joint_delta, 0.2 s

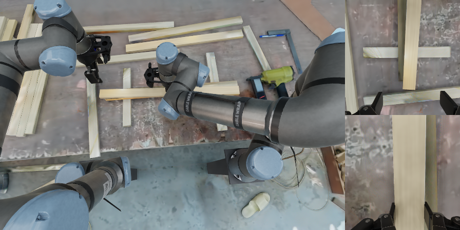R joints -34 -100 -118 -52 90 -31, 379 -29 77, 0 -1 -100, 100 -6 0, 45. L joints -86 -78 -111 -81 90 93, 406 248 251, 0 0 -100, -100 0 0, 87. Camera -3 -24 895, 30 -1 -95, -8 -100 -1

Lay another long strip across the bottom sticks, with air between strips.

R558555413532500523459 L500500500500500500501
